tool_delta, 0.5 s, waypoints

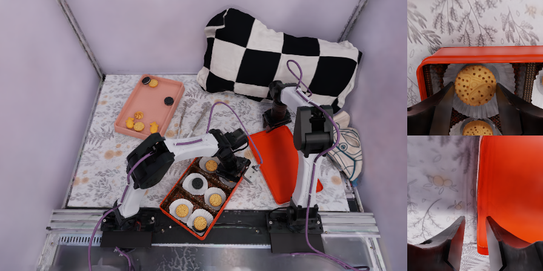R 272 944 588, 10 99 3, 31 -1 -95, 28. L 98 927 357, 43 86 -29, -58 1 -81, 48. Camera 971, -2 86 50, 100 2 0

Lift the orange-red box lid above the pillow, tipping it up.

R497502510499497499495 L488505509498497498490
